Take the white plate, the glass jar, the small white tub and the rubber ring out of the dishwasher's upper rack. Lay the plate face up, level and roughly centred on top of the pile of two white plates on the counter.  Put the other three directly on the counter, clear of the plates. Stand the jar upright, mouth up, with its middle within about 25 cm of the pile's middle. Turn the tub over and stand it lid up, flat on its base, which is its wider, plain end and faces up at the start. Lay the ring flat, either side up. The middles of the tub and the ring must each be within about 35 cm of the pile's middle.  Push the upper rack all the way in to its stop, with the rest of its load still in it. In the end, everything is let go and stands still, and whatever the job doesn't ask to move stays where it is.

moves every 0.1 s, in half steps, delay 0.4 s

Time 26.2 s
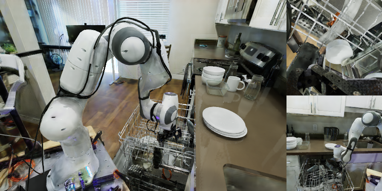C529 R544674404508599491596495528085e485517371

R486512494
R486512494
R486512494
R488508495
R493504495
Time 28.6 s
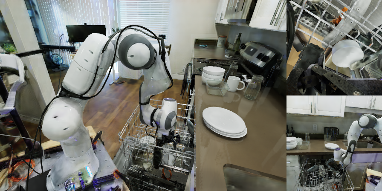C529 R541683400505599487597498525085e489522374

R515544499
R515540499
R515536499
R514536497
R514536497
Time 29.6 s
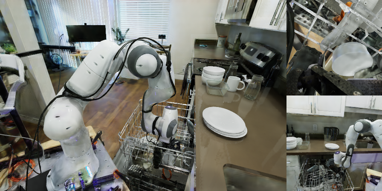C529 R542694397504599485597500524085e495531377

R510520506
R509518504
R508518503
R505514502
R504508503
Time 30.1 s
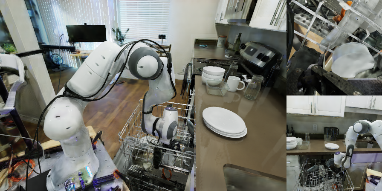C529 R543696396504599485597500524085e496532377

hold
hold
R500496500
R499496498
R499496498
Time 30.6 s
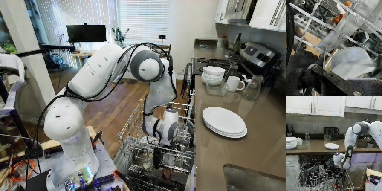C529 R543698397504599485597500525085e497534378

R499496498
R499496498
R499496498
R499496498
R499496498
R499496498500500500460
R499496498500500500460
R499496498500500500460
R498496501500500500460
R496496502500500500460
R496496502500500500460
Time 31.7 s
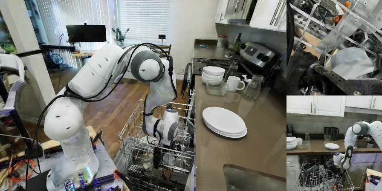C529 R544699397504599485597500525077e498535378

R498496501
R496496500
R496498500
R496498500
hold
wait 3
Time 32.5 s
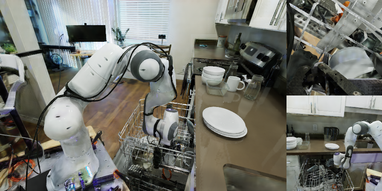C529 R544698397504599485597499525072e497534378

hold
R488496504500506500490
R480492508500512500490
R472468512500512500490
R472446515501512502490
R479418516501508502490
R482398514
R482388509
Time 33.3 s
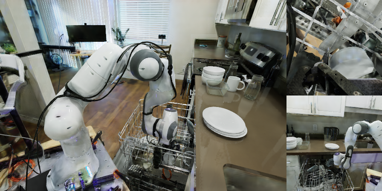C529 R542697398504599485598499522072e496533378

R479384504
R482416496497498506490
R484448490497498506490
R486478489497498506490
R486496491499498507490
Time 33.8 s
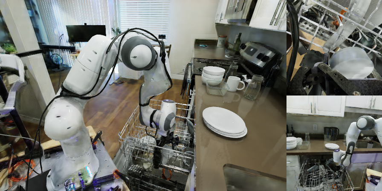C529 R540684402505599486599497517072e489523377

R490502494499498507490
R495502496499498507490
hold
hold
R505500502
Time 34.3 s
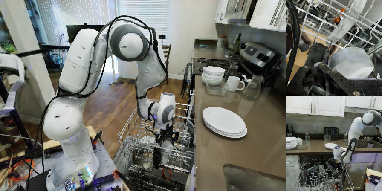C529 R539675402506599485598497517072e483516374

R506500503
R506500503
R504502503
hold
hold
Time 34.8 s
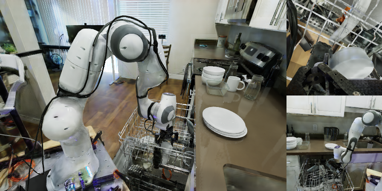C529 R537675401503599485598500518072e483516373

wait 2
R500458509
R502412517
R505370527499498498490
R506340529498494496490
R509334534496480493490
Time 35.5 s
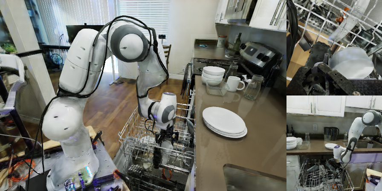C529 R538675401503599485598500518072e482515373

R511340539494468489490
R513364543494458488490
R519386544494454488490
R522404547492452489490
R526412550491450487490
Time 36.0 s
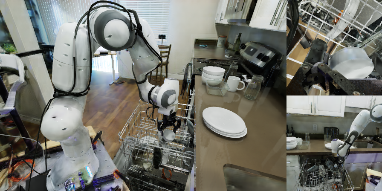C529 R541653409504599485597499523072e471507371

R529416552491448487490
R532414553490446485490
R537414553490446485490
R541414553489446483490
R556418559489446483490
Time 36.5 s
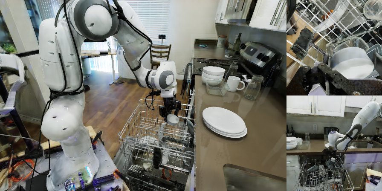C529 R544635418515598485588494548072e459501370

R569422563489446483490
R581440560491454487490
R588458556492462489490
R592476556493468490490
R572494544495478494490
